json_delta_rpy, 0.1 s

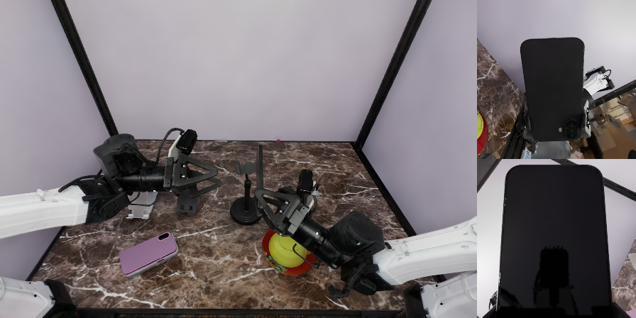R 171 -43 281, 52 81 29, 50 -1 -87, 72. L 202 57 306, 0 -100 2, -51 1 86, 94. Camera -144 5 660, 76 0 -65, 0 -100 1

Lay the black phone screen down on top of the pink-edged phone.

{"right": {"position": {"x": 0.1, "y": -0.3, "z": 0.1}, "grip": 0.33}, "left": {"position": {"x": -0.3, "y": 0.0, "z": -0.7}, "grip": 1.00}}
